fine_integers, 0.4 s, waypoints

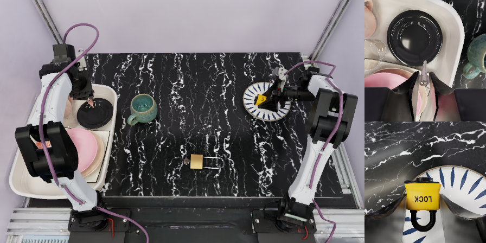R 455 -288 70, 27 89 -38, 95 -32 -6, 47. L 402 371 178, 50 6 -86, 19 -98 4, 18. Camera -176 11 962, 51 2 -86, 1 -100 -2
45492,-28800,6997,-17745,-12222,-11310,4745,40227,37128,17758,-30069,-3043,-8192,1786

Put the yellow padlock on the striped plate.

45481,-28797,6996,-17740,-12230,-11310,456,39552,39122,14592,-29864,-3230,-7176,0
